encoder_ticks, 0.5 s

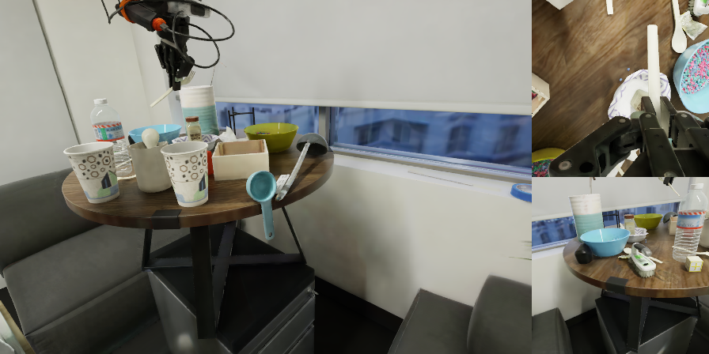R joints 31 -9 -33 -107 15 105 1, 546 46 218, 9 34 -94, 6 94 34, 12. Camera 72 -587 246, 74 55 -37, 58 -81 -5
2405,1948,1677,828,2223,3238,2057,12

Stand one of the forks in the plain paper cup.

2322,1604,1583,550,2123,3388,1580,0
